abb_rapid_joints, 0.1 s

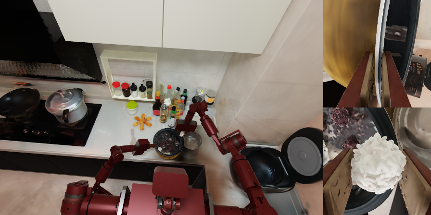R joints -9 98 44 -29 54 102 25, 532 -103 186, -7 12 -99, 8 -99 -13, 30. L joints 64 88 -62 -102 -47 66 -62, 441 100 136, 38 -82 -42, 18 -38 91, 4. Camera -95 33 1224, 64 2 -77, 7 -100 3
T_ROB_R: MoveAbsJ [-8.6,97.7,43.8,-28.6,54.1,101.7,25.3], vmax, fine, tool0;
T_ROB_R: g_MoveTo 30.0;
T_ROB_L: MoveAbsJ [63.5,88.5,-62.2,-102.0,-46.9,66.0,-62.1], vmax, fine, tool0;
T_ROB_L: g_MoveTo 4.5;

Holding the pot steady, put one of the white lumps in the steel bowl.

T_ROB_R: MoveAbsJ [-8.3,98.0,43.9,-27.9,53.9,101.6,25.1], vmax, fine, tool0;
T_ROB_R: g_MoveTo 26.8;
T_ROB_L: g_MoveTo 0.0;
